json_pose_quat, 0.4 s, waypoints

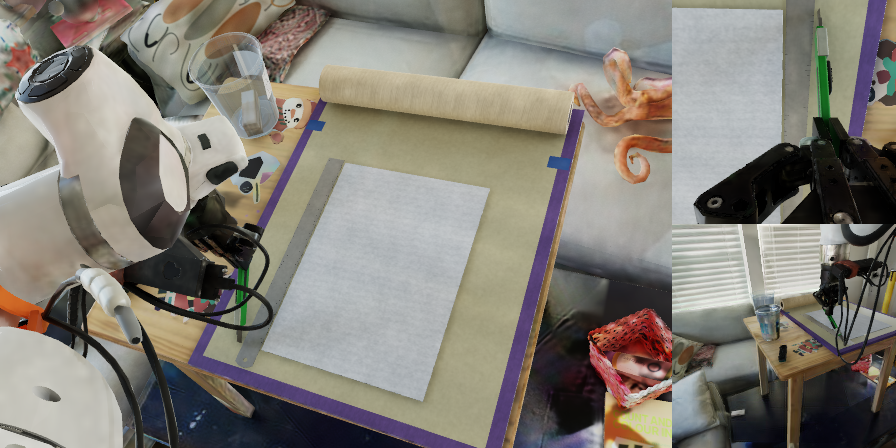R 489 133 100, 6 -7 -100, 22 97 -5, 7. Camera 151 -179 724, 51 26 -82, 13 -97 -22
{"arm": {"position": [0.489, 0.133, 0.100], "rotation": [0.034, 0.112, 0.993, -0.030], "gripper": 0.007}}

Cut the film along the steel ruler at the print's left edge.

{"arm": {"position": [0.506, 0.129, 0.098], "rotation": [0.031, 0.116, 0.992, -0.027], "gripper": 0.000}}
